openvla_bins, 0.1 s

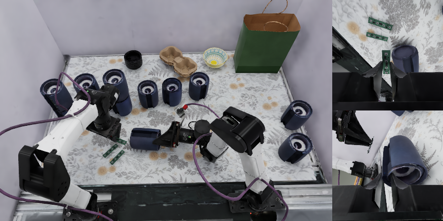R -39 118 958, -98 -14 15, 15 4 99, 17. L -195 101 913, -11 47 87, 40 -78 47, 16. Camera 952, -3 -54 -84

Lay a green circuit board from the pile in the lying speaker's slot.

128 128 128 128 128 128 0 136 124 131 128 125 121 0
